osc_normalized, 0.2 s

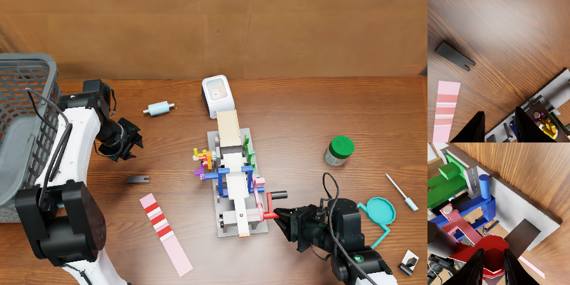R 222 -129 96, 52 63 -58, -71 -6 -71, 19. L 396 251 145, 10 -27 -96, 79 -57 24, 27. Camera 20 36 866, 48 0 -88, -2 -100 -1

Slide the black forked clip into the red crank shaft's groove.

[0.000, 0.000, 0.000, 0.000, 0.000, 0.000, 0.86, -0.032, 0.103, -0.087, -0.027, 0.088, 0.205, 0.44]
